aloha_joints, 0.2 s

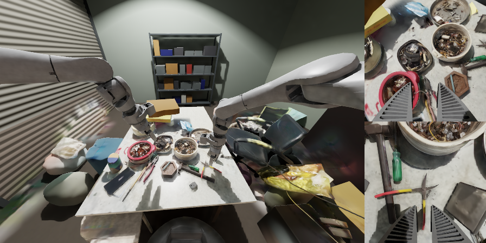R joints 57 -27 -135 -92 94 -54 12, 489 -168 60, 0 0 -100, 87 -49 0, 28. L joints -77 64 126 -118 -116 60 22, 525 212 252, 36 -12 -93, -62 -77 -14, 54. Base. Camera 47 26 665, 84 0 -54, 0 -100 0
[-1.350, 1.109, 2.196, -2.062, -2.020, 1.047, 0.379, 0.45, 1.001, -0.475, -2.354, -1.599, 1.633, -0.935, 0.203, 0.24, 0.000, 0.000, 0.000]

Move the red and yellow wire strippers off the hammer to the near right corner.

[-1.350, 1.109, 2.196, -2.062, -2.020, 1.047, 0.379, 0.46, 1.000, -0.490, -2.365, -1.624, 1.616, -0.916, 0.193, 0.23, 0.000, 0.000, 0.000]
